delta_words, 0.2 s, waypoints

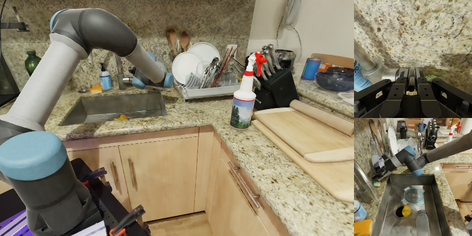R -283 305 1186, -46 47 75, 89 29 37, 10. Camera 413, 0 48 88, 100 1 0

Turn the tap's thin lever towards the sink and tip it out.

R right 2 down 1 near 2 tipaway 0 open 40
